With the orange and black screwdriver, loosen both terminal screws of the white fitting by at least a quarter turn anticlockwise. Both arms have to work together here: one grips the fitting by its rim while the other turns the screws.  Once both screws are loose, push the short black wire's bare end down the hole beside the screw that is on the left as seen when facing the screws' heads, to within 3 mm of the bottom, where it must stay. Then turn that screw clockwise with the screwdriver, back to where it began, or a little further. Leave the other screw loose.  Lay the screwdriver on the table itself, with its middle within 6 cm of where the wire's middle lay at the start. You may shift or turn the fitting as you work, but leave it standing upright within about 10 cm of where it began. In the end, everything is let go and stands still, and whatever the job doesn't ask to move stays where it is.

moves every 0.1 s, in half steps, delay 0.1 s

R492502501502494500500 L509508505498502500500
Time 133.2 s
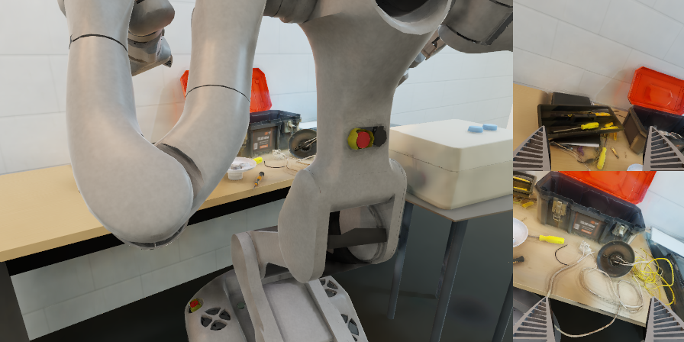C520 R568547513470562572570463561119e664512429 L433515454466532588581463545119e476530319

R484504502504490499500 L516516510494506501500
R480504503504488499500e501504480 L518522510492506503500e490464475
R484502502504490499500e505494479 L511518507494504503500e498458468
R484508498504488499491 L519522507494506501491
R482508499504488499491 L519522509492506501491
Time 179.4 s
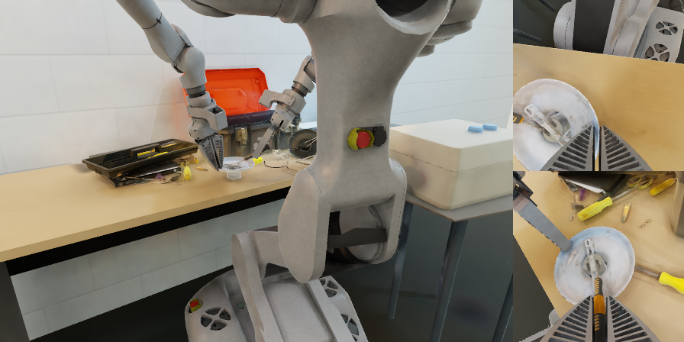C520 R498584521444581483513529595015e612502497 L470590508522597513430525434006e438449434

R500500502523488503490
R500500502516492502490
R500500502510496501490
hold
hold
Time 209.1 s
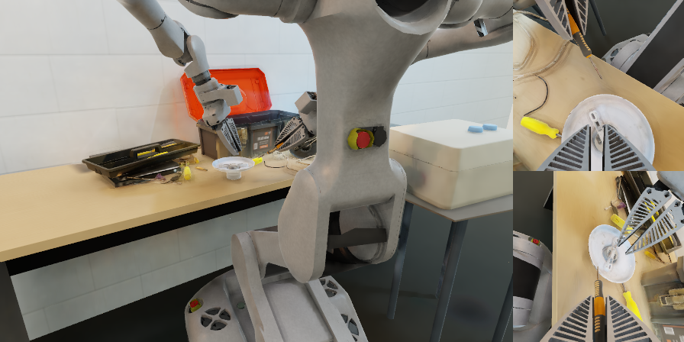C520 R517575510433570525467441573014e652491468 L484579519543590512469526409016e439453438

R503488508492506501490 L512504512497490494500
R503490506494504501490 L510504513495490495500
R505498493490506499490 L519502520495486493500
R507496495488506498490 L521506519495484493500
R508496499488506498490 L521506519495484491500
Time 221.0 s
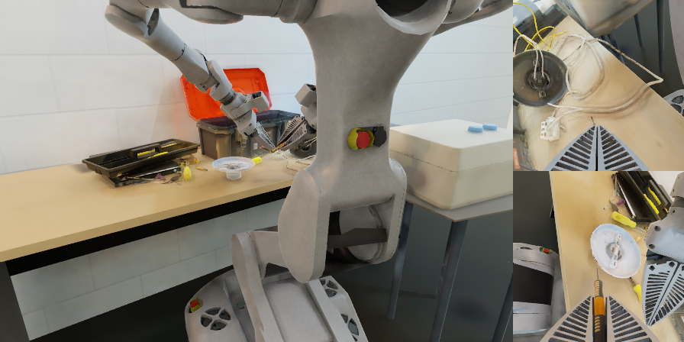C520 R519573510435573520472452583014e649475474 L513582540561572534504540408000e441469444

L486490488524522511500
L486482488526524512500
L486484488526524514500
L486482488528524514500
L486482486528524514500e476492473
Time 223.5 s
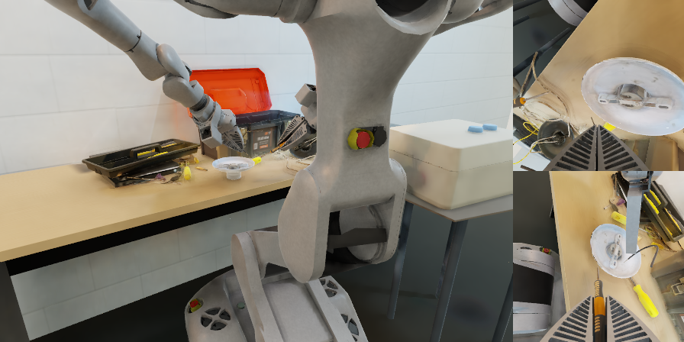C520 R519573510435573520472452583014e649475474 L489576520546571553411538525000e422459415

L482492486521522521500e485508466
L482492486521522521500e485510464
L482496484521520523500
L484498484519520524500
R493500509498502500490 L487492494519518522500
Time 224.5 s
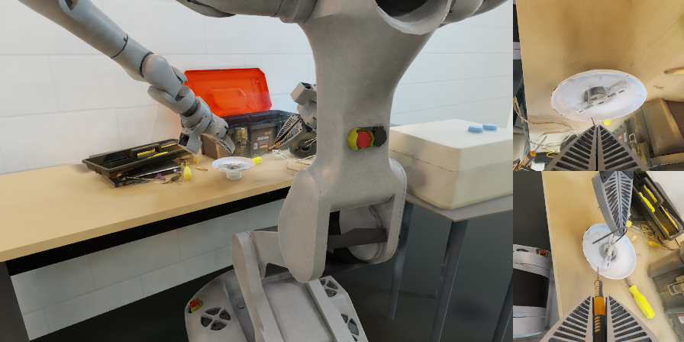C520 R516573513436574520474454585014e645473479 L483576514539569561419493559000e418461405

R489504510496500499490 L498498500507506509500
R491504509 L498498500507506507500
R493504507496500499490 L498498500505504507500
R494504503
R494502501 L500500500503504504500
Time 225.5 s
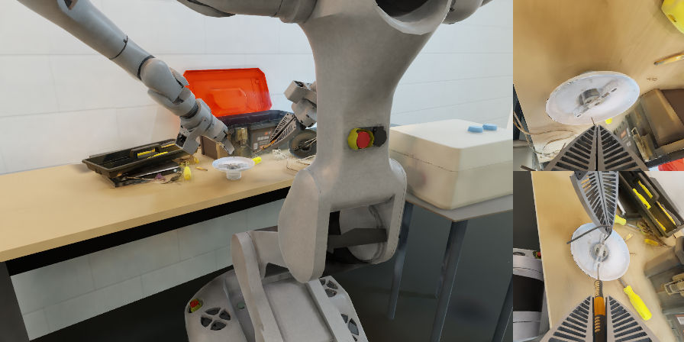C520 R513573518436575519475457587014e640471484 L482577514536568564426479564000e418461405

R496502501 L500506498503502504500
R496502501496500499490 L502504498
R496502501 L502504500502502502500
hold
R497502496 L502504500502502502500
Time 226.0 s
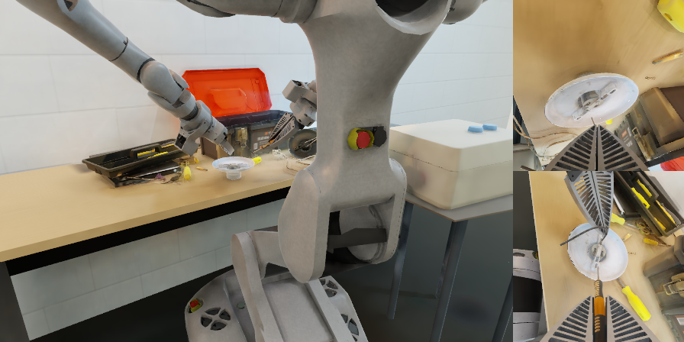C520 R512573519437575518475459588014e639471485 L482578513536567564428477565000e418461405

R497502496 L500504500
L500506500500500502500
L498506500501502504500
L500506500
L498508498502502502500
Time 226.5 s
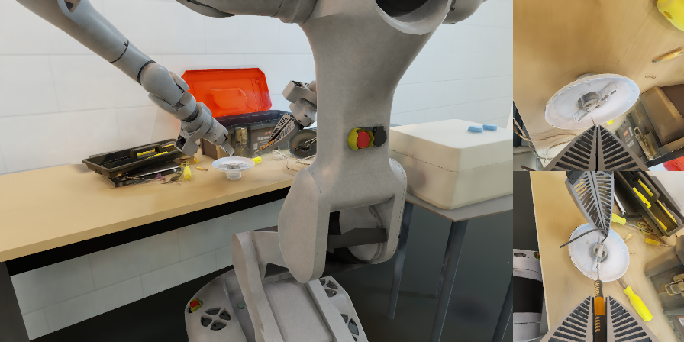C520 R512573519437576517475459588014e639471485 L482579513536567565429474566000e418462406

L498508498
L498506500500500502500
L498504502
hold
hold
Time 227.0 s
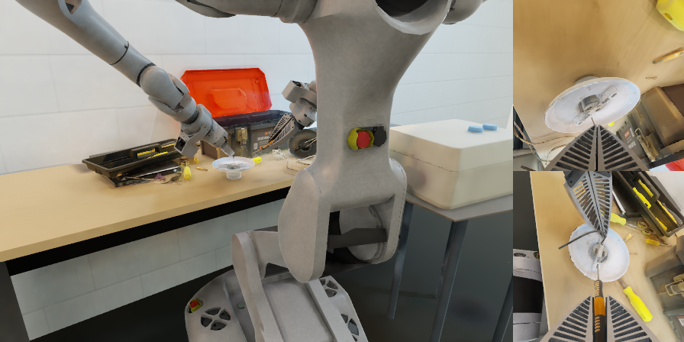C520 R512573519437576517475459588014e639471485 L482580513536567565430473566000e418462407

hold
hold
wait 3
L500504500503500504500
L498506500505502507500
L502508498505502507500
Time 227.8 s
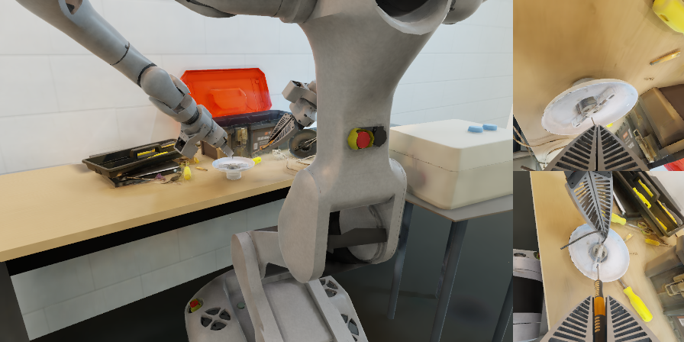C520 R512573519437576517475459588014e639471485 L481580514534567566431470566000e418463407

L500510498503502508500
L502508498
L502506498
L502506498
L502506498
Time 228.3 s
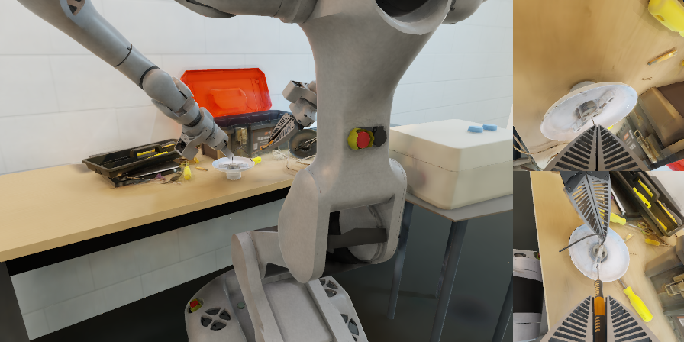C520 R512573519437576517475459588014e639471485 L481582514532567567432467566000e419463408

L502506498
L502504500e497510494
L502504500e497510494
L499510496
L501508496
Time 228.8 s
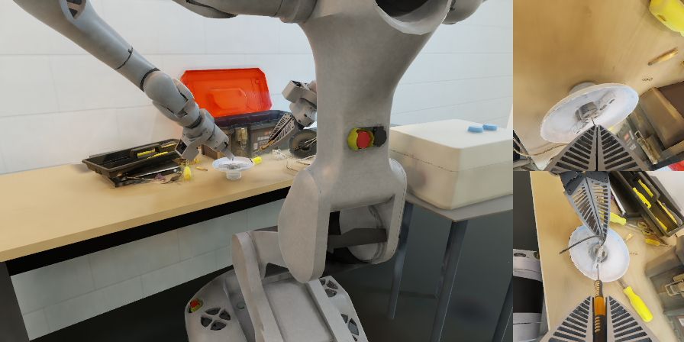C520 R512573519437576517475459588014e639471485 L481583514532567567433466566000e418464408

L501506496
L501508496
L499508496
L501510496
L501510496
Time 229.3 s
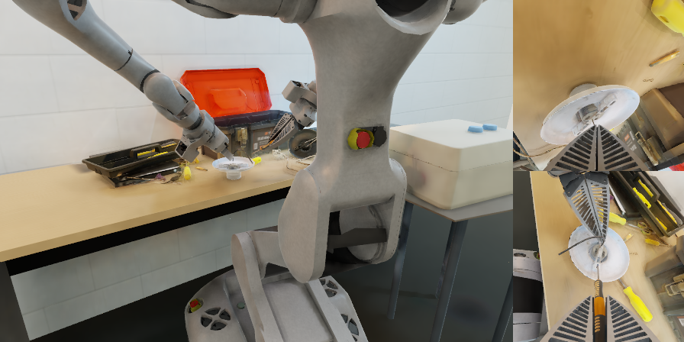C520 R512573519437576517475459588014e639471485 L481584514532567567432466566000e418465409

L501508496
L499508494
L499508494
L499506494
L499506494
L501506494
L501506494
L499506494
L499506494
L499506494
L501506494
L501506494
L499506494
L499506494
L498504498497500492500
L496502503496500486500
L498498500496500488500
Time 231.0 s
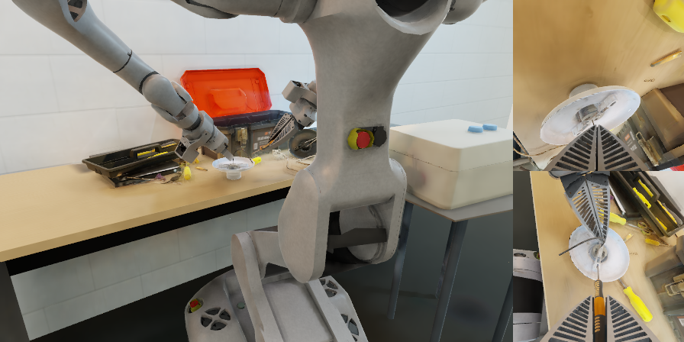C520 R512573519437576517475459588014e639471485 L481584515534566567432468566000e418466409

L499494496
L501496494
L503498494
L505500493
L503500495
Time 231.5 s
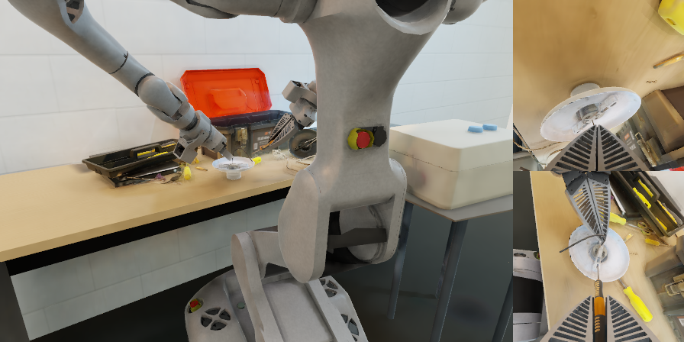C520 R512573519437576517475459588014e639471485 L481583514536566566431472566000e418466408

L502502498
L502504498
L502504498
L502504498
L500504500
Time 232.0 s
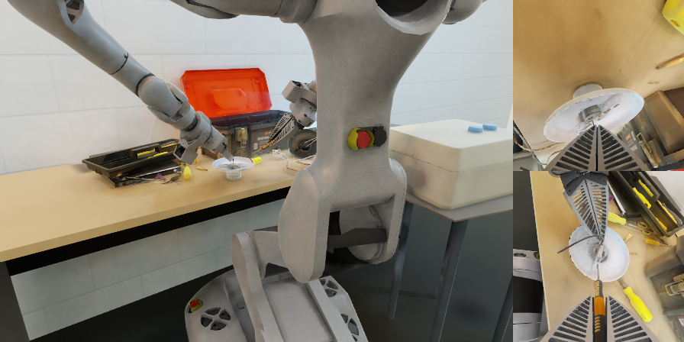C520 R512573519437576517475459588014e639471485 L481584513536566566431472566000e418466408

L500504500
L502502500
hold
L502504500
L502504500
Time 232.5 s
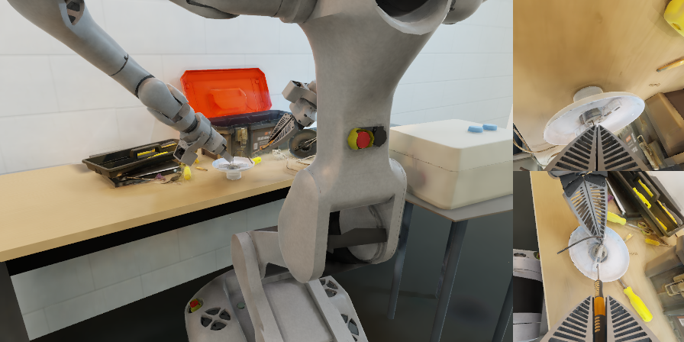C520 R512573519437576517475459588014e639471485 L481585513536566566430472566000e418467408

L504502501
L504500501
hold
L502496502
L502496502
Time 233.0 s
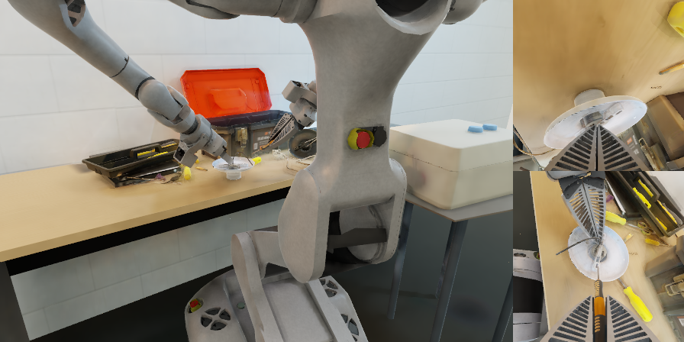C520 R512573519437576517475459588014e639471485 L481586513536566566431472566000e418467409

L502496502
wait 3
L500502500
L500504500
L502506500
L502506500
L500504500
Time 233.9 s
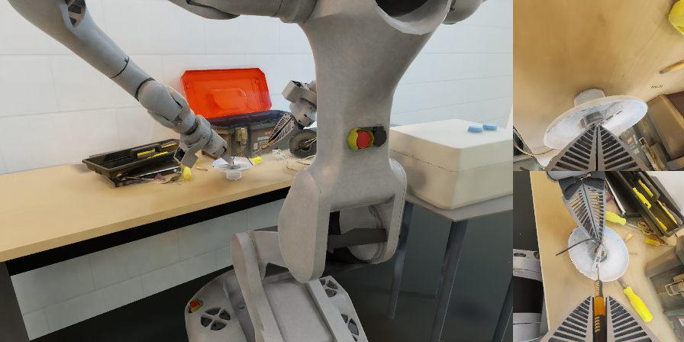C520 R512573519437576517475459588014e639471485 L481587513537566566431472566000e418468409

L500504500
L500504500
L500504500
L500504502
hold
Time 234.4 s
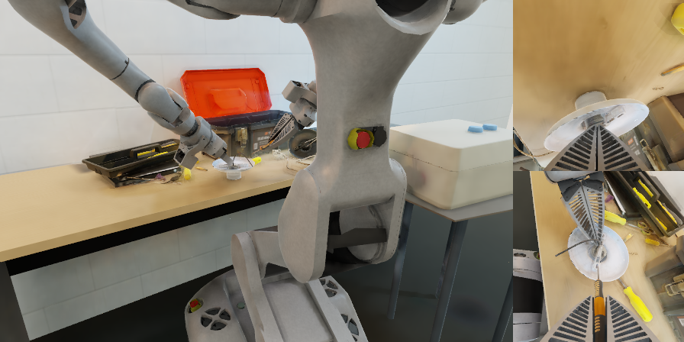C520 R512573519437576517475459588014e639471485 L481588513537566566431472566000e418468409

hold
hold
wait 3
L500502498500498500519
L500500498500498500519
L502500498500500500516
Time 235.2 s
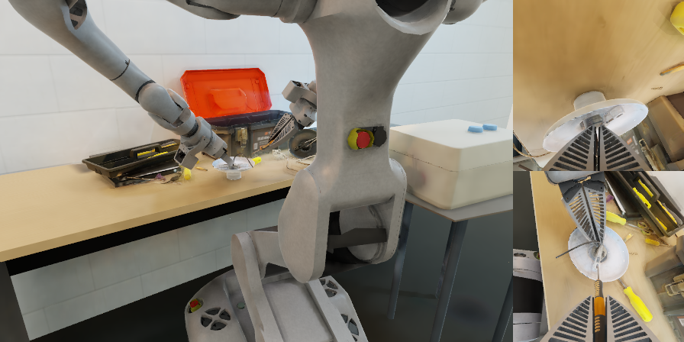C520 R512573519437576517475459588014e639471485 L482587514536565566430472566010e418468410

hold
hold
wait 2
L495496495
L492490487
L490482483
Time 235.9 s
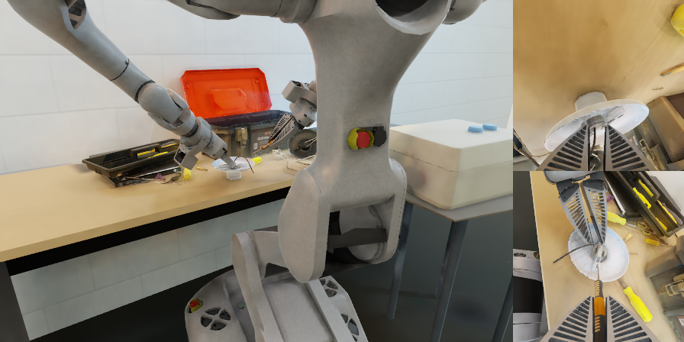C520 R512573519437576517475459588014e639471485 L481587512536566566430472566018e418468407

L490478483
L490476483
L492480489
L491480491495492497500
L488482490491484493500
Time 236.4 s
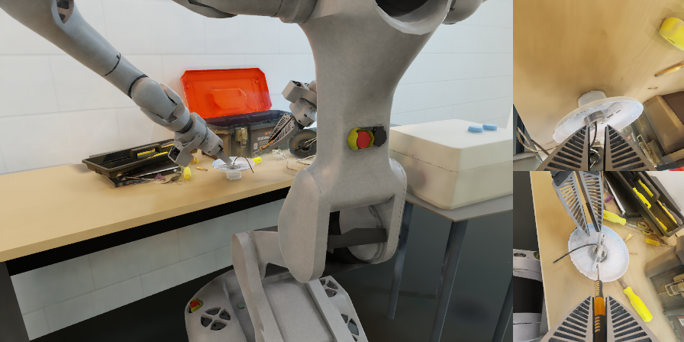C520 R512573519437576517475459588014e639471485 L479584508536566566430472565018e416467401

L493484493493488495500
L494490499491484493500
L494494501484474488500
L496492501480470489500
L496494499480470489500
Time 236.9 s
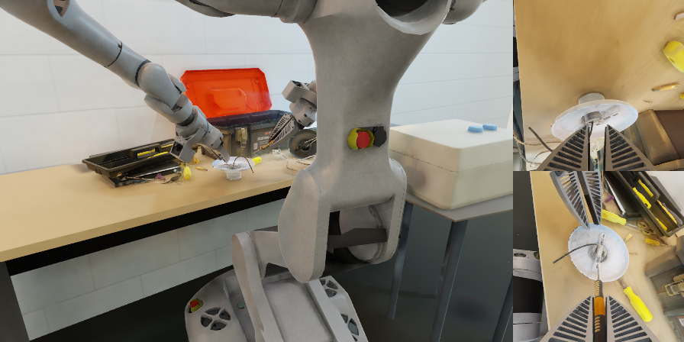C520 R512573519437576517475459588014e639471485 L476581507528572564416487552018e416464398

R498500500506498501490 L495494497480472489500
R496502501512494502490 L495496497480472489500
R496506499518490501490 L496496499480472489500
R494506497521488503490 L496496499480472489500
R493506495523488503490 L495498497480470489500
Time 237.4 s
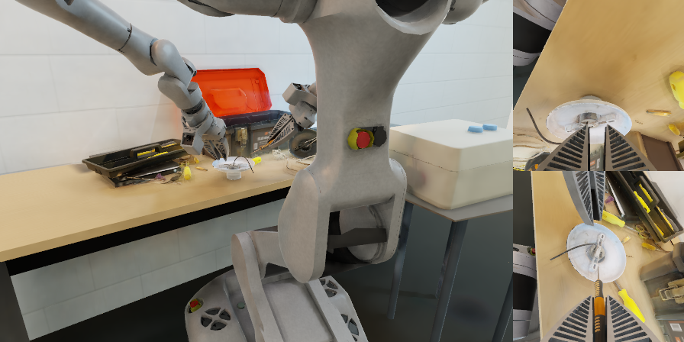C520 R511574520435572522471448580014e639472485 L475580507521580556404505529018e418459402

R493506495523488503490 L494498499481470491500
R494506497523486503490 L494498497480472489500
R494506497522486501490 L494500497480472489500
R493506495522488501490 L492502499480470489500
R493508495523488503490e504518497 L494502499480470489500
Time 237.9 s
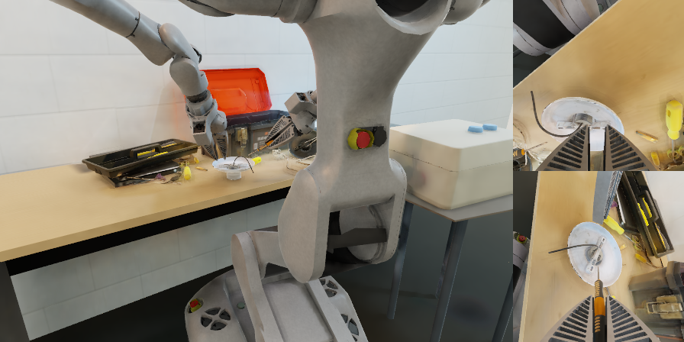C520 R509574520430566528464434566014e640473484 L473579507517587547402517503018e420455407

R495508495523488503490e506522497 L492504501482470488500
R497510496522488501490 L492504503482470488500
R495508497522488501490 L492504503482470488500
R494508497520488501490 L492502503482472490500
R497508496514492502490e504518497 L494502503489482493500
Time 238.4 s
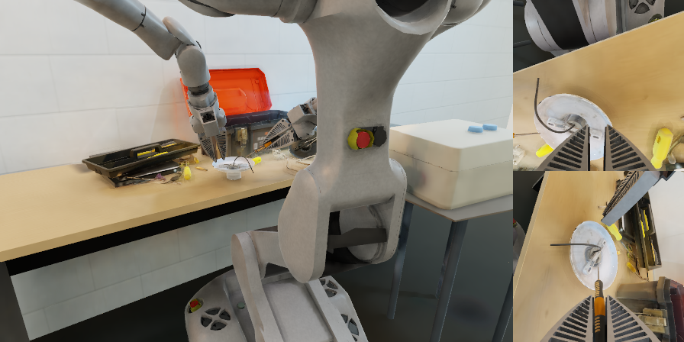C520 R506575519425558533459421545014e639476485 L472580506515592535408526472018e423453413

R500506498512494502490e507522495 L494502503489484495500
R500506500514494502490 L496504501487480494500
R498504500514494502490 L496502503489480493500
R500506498508496499490 L496502503493488495500
R500504500508496499490 L496502503493488495500
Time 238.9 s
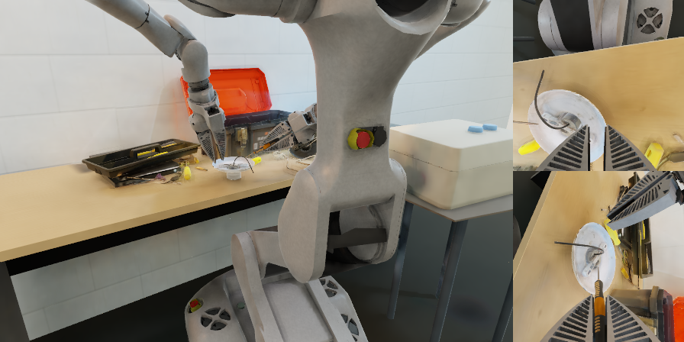C520 R506576519423553535458416535014e639479485 L470581506516594529414527457018e425452417

R498502502512494500490e507520493 L498502500489484493500
R498504502514492502490e509524493 L496502499489482493500
R502508502510496501490 L496502501491486495500
R502506502510496501490 L496502501491484495500
R498504500512494500490 L496502503489482493500
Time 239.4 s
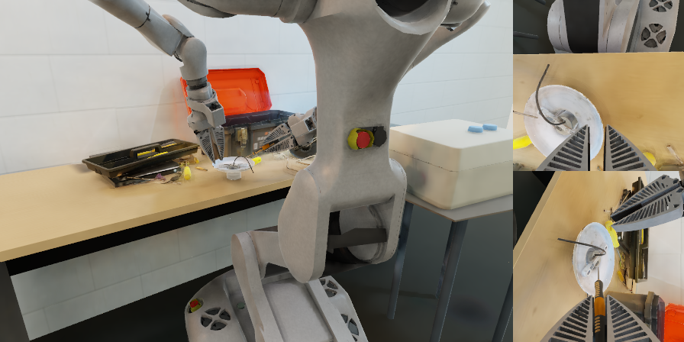C520 R505577519420549535457413524014e640481485 L470581506518596523422528444018e426452420

R498506500514492502490 L496504503489482493500
R500504500512494500490e505520493 L496504501491486495500e501512508
R500506500510496501490e509522491 L496504501489484493500e499512508
R500504502510496503490 L496506499487480492500
R500506502508496501490 L496504499491486495500
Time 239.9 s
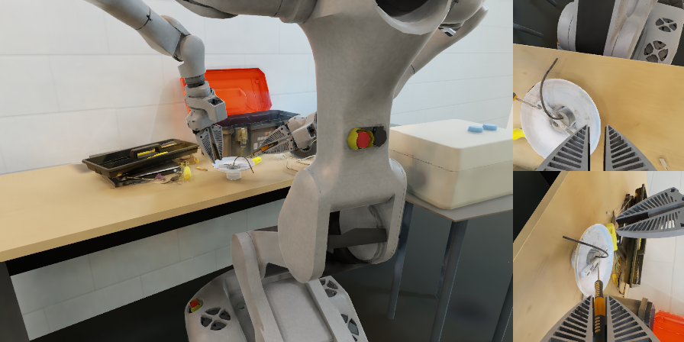C520 R504577518418544536457410512014e639484485 L468582506521597516433526431018e427454422

R502504502 L498502500496494499500
hold
hold
hold
hold
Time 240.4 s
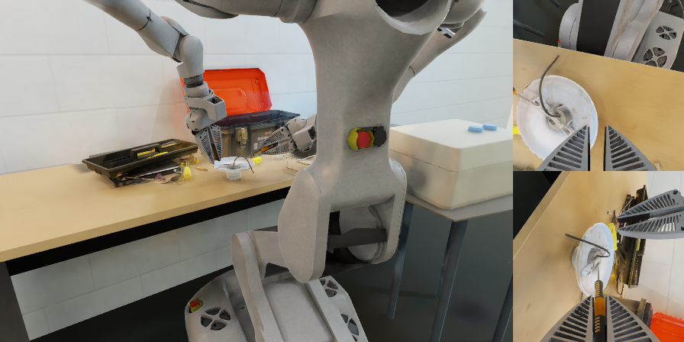C520 R504578519418544536457410510014e639484485 L468582506521597515434525429018e427454423

hold
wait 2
L502510502
L503518504
L503522506
L501514506
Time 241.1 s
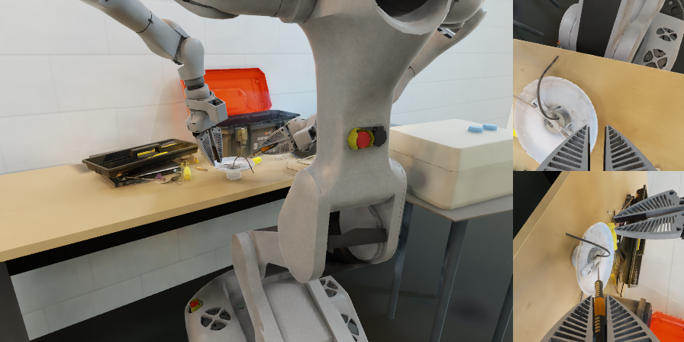C520 R504578519418544536457410510014e639485485 L468585506521597514435525428018e427455424

Re511512490 L501512506
Re512514488 L501514506
L503516506
L501512506
L501512506
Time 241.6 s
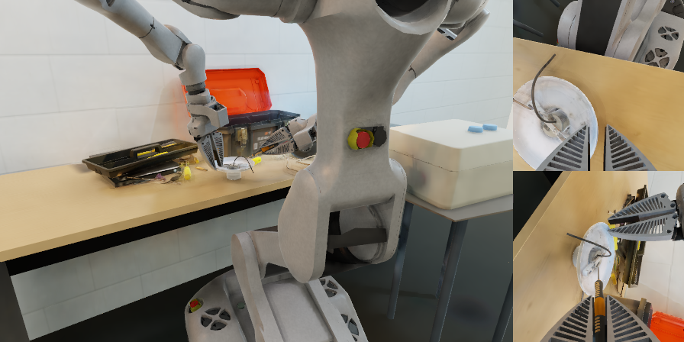C520 R504578519418544536457410510014e640486484 L469588507521597514435525428018e428457426

L501512504
L501510504
R496502501e505514493 L501504504
R494504499e503516495
R497510496
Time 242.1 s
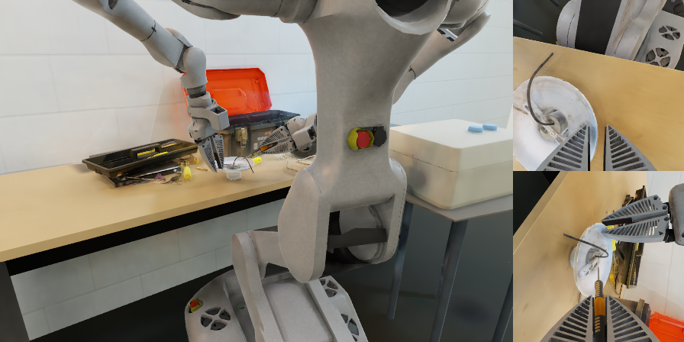C520 R503578519417543536457410510014e641487483 L469590507521597514435525428018e428458427

R498510498
R500506502
R498504502 L498500502502500500482
R497502505 L500500500502500500482
R497504505 L500500500500500500494
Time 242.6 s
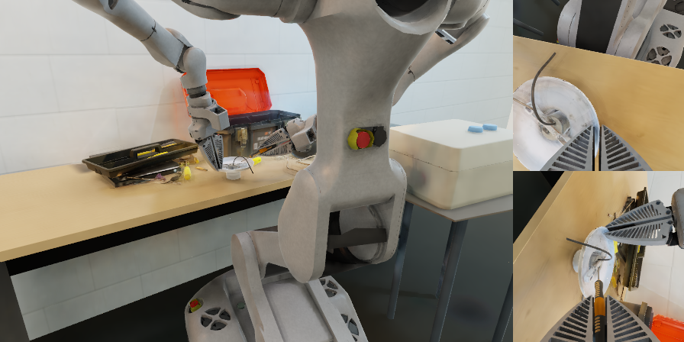C520 R502579518417544535457410510014e640489483 L469590508521597515435525429006e428458427

R499506504 L498500498500500500494
R497504505 L500500498500500500495
R497502505
R497502505
R499504506
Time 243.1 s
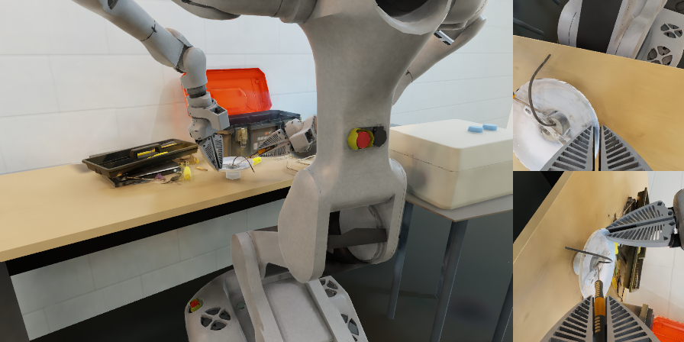C520 R501580517417544535457410510014e639489484 L469590508521597515435526429006e428458427

R499504506
R497504505
R497502505
R497504505
R499502504
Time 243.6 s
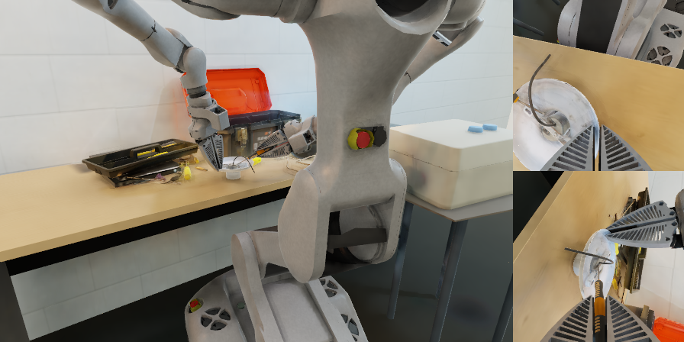C520 R500580517417544535457410510014e638490485 L469590508521597515435526429006e428458427

R499502504
R501500504
R501500504
R501500506
R501500506
R501500504
hold
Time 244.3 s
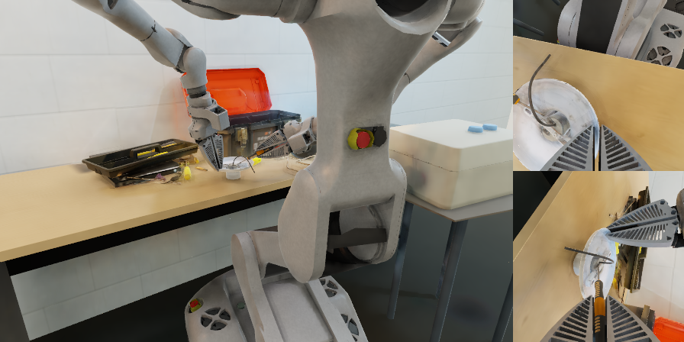C520 R500581518418544536457410510014e638490485 L469590508521597515435526429006e428458427

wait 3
R498500502
R497502505500498498490
R496502503500496498490
R496500503500494498490
R497500505
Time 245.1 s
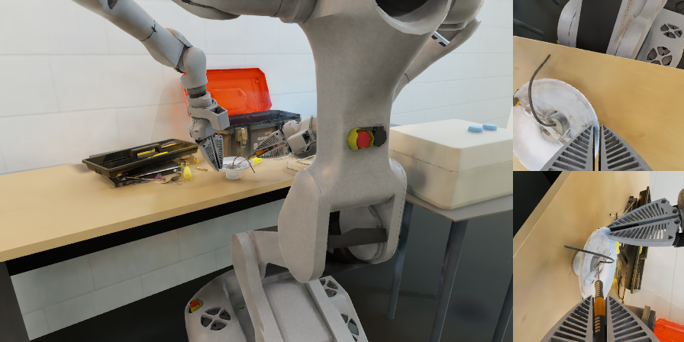C520 R500581519417544535456411510014e637490486 L469590508521597515435526429006e428458427

R497502505501496496490
R496502503499496496490
R494500503500494498490
R494502503
R496500503
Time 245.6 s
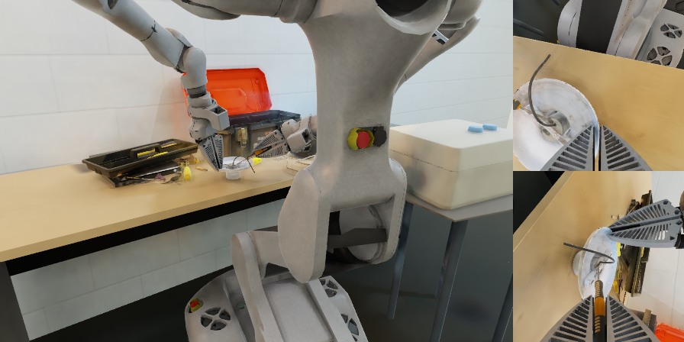C520 R499581520417546532454411508014e636488487 L469590508521597515435526429006e428458427

R496500501500498498490
R496502499
R494500501
hold
hold
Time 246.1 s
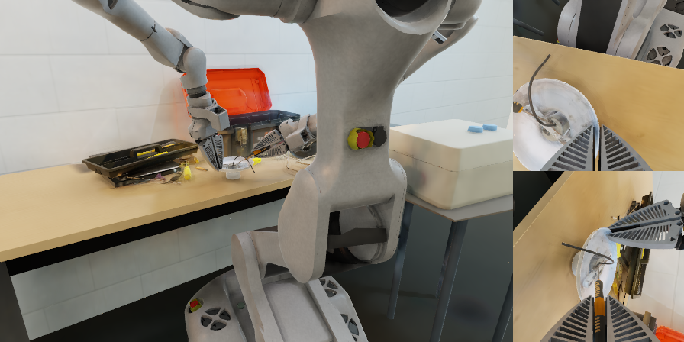C520 R497581520417546531454412507014e636488487 L469590508521597515435526429006e428458427

hold
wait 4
R498500498
R495500497
R496502499
R498504498
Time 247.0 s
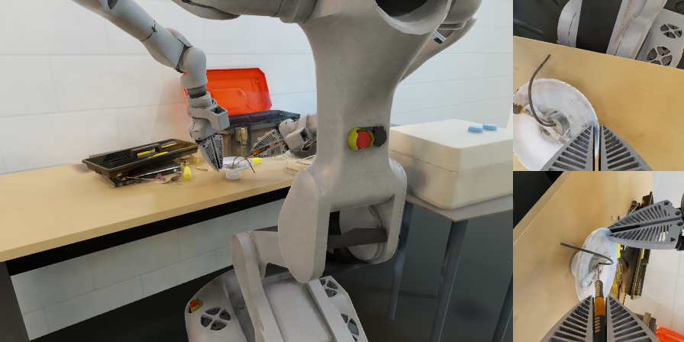C520 R497581520417546531454412507014e635488488 L469590508521597515435526429006e428458427

hold
R498502500
R498502500
R500504500
R502506500
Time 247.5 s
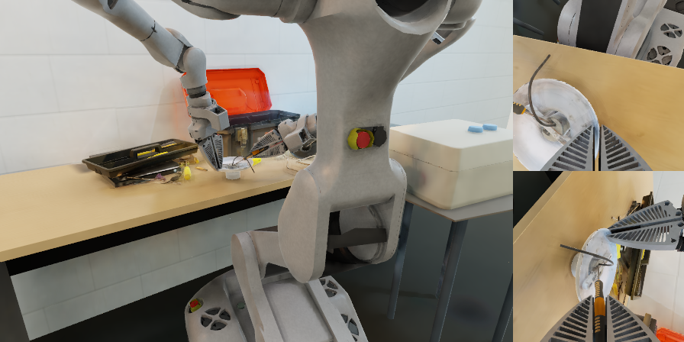C520 R497581520417546531453412507014e635488488 L469590508521597515435525429006e428458427

R502504500
R500502502
R502504502
hold
R500502500
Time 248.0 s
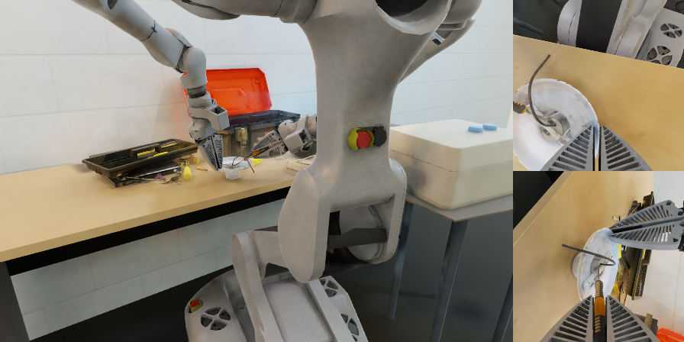C520 R497582520417546531454412508014e634489488 L469590508521597515435525429006e428458427

hold
R500500498
R498498500
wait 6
R498500498
R498502498496500499490
R500502498494502499490
R500500500488506498490
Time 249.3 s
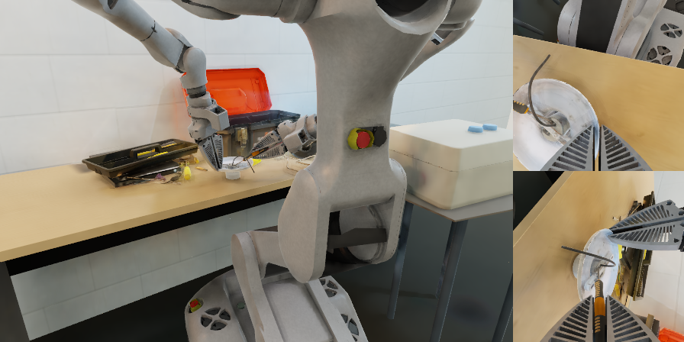C520 R496583519417548530453412510014e634489488 L469590508521597515435525429006e428458427

R500500502481510497490
R500498502479512497490
R500498502479512497490
R500498502477512495490
R500498502477512495490
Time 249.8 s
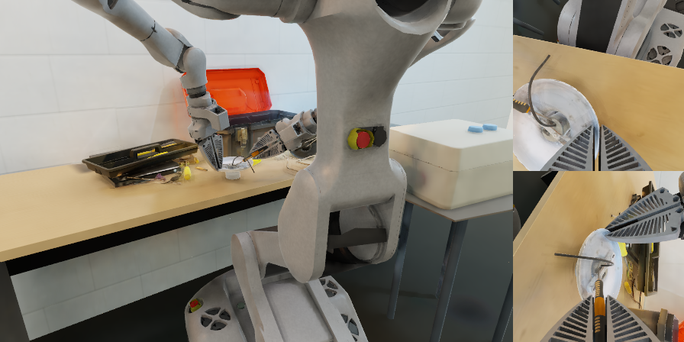C520 R496583519422555529452417528014e634488489 L469590508521597515435525429006e428458427

R502498500479512497490
R502498500479512497490
R500498502486508498490
R499496504492504499490
R501496504
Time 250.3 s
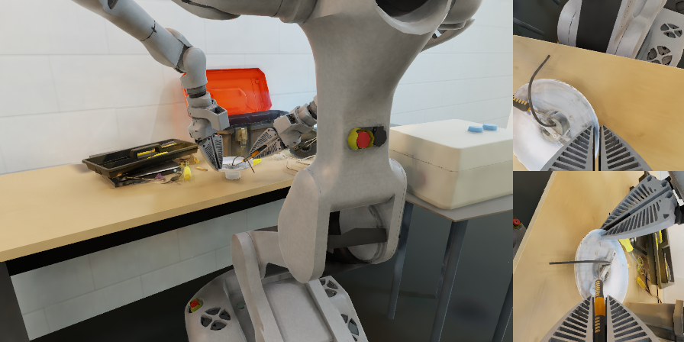C520 R496583519426562526453425546014e633487489 L469590508521597515435525429006e428458427

R499494504
R499496504
R499496504
R499496504
R499496504
R500498502
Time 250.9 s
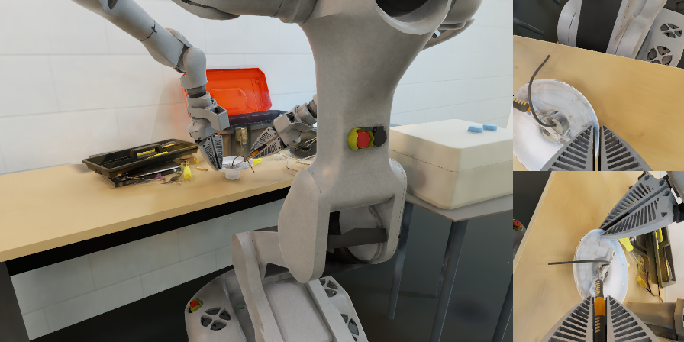C520 R496583519426562526453425546014e633487489 L469590508521597515435525429006e428458427

hold
R502500500502502502490
R503500495504502501490
R503500495
R505500493
R505500495
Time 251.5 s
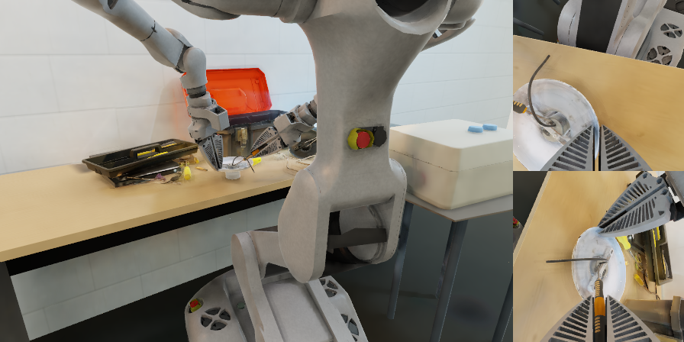C520 R497582520426561528454424545014e634487489 L469590508521597515435526429006e428458427

R505500495
R503500495
R504500497
R506498499
R504498501508496501490
